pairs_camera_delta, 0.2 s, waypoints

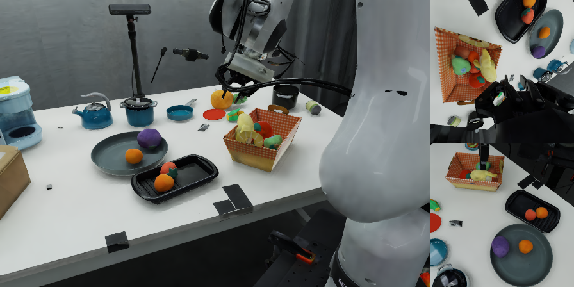R 48 -146 1034, -33 66 68, -92 -40 -6, 40. Camera 602, 0 -86 -50

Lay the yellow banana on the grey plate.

position x=+61 y=+23 z=+14 rotation rx=+1.3 ry=-20.2 rz=-7.0 grip=+39
